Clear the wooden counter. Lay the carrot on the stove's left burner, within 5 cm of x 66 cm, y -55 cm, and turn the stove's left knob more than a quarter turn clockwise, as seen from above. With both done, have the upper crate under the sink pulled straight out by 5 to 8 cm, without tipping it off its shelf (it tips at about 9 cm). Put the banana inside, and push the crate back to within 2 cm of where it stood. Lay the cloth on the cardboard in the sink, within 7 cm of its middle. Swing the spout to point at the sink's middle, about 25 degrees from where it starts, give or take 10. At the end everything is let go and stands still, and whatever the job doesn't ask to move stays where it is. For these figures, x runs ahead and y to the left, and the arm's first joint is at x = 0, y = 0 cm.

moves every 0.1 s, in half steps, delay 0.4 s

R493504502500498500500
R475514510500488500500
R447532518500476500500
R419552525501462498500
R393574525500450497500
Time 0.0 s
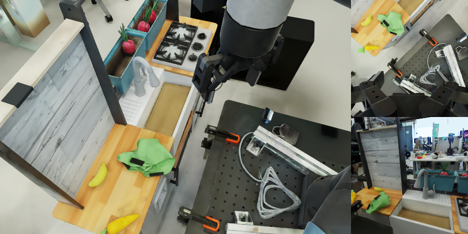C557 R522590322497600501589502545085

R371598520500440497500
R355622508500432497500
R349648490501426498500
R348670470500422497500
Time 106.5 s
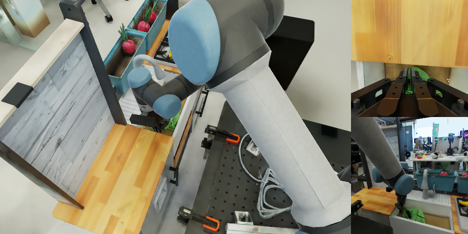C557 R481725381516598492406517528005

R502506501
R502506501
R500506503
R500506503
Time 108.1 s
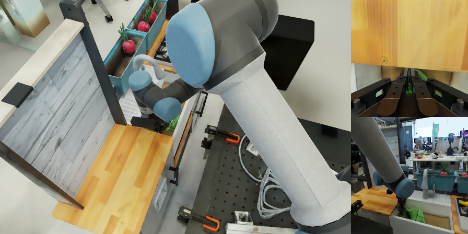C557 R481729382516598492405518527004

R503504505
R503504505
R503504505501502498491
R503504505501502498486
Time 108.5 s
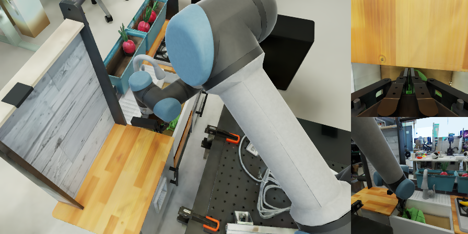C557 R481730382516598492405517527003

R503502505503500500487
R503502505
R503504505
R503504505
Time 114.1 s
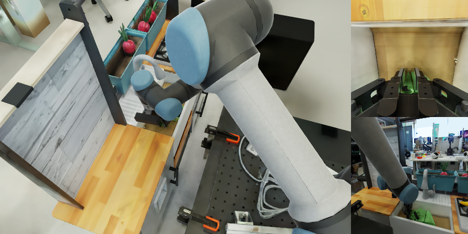C557 R485732393520598503407518531012

R503500508
R505500507503500500496
R503500508503500500514
R505500507
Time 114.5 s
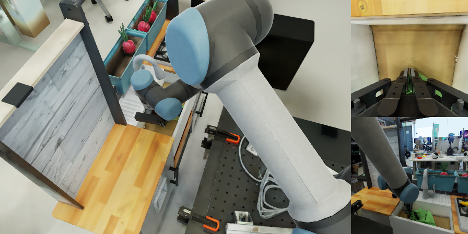C557 R485732394520598503407518531004

R503500505
R503500505500502500491
R505500507501502498486
R505500507501500498487
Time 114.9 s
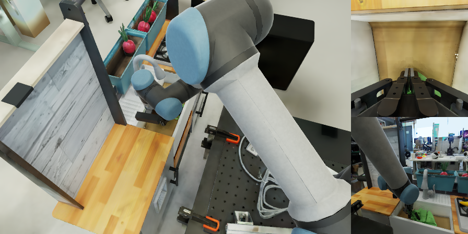C557 R485732395520598504407518531007

R505502507
R500500506
R500500506
R503500505
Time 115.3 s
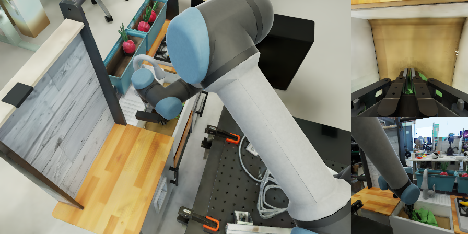C557 R486732396520598505407518532004

R502500507503502500496
R502500507503502500514
R502500507
R503500505
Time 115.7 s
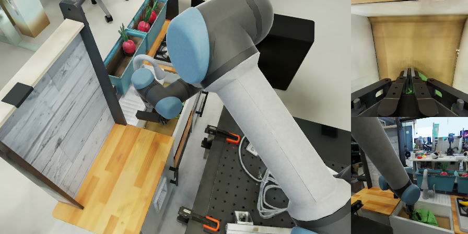C557 R486732397521598505407518531004

R502500504500500500491
R500500503500500500486
R500500503500500500486
hold
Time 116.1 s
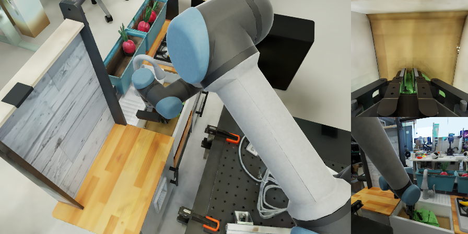C557 R487732398521598506407518532016

hold
hold
hold
hold
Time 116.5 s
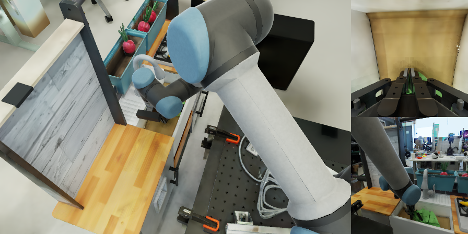C557 R487732398521598506407518532004

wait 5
R496476489
R493454481
R491414468499490504496
R486390464496482510514
R490368460494470516540
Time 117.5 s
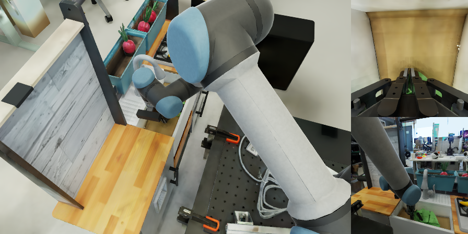C557 R487732398521598506407518532004

R493366459493466517540
R506364460491460519540
R512364462491460519540
R520362465491460519540
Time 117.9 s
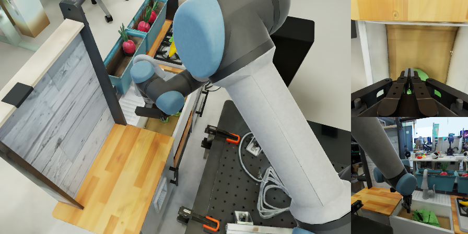C557 R486718393518598505405516525007

R526364464494460519533
R532366467498460517520
R535368469501462514507
R521414482503476508500
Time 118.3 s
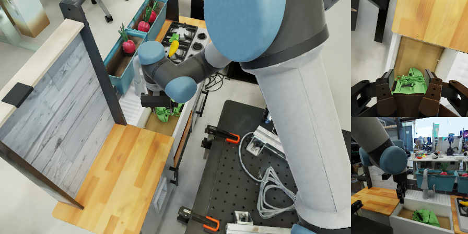C557 R487695386506600503400506501058

R509460492502490504500
hold
R500496497
R500496497
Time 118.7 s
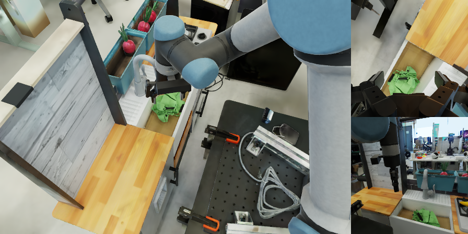C557 R493672381496600501403496477085

R500496497
hold
hold
hold
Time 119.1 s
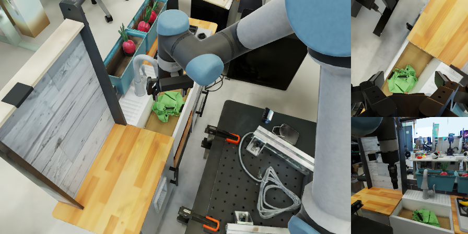C557 R493670380495600502403496475085

hold
hold
hold
hold
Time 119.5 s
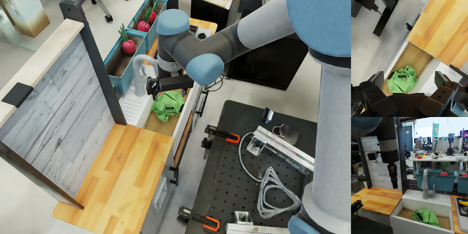C557 R493669380495600502403495475085

hold
hold
hold
hold
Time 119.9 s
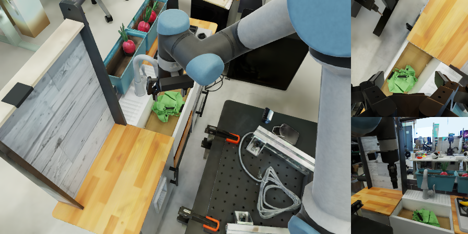C557 R493669380495600502403495475085

hold
hold
hold
hold
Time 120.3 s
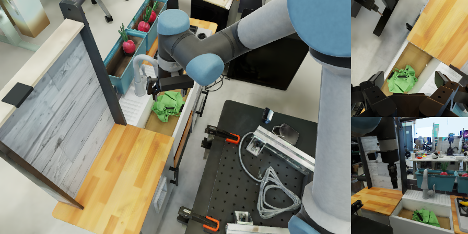C557 R493669380495600502403495475085

done
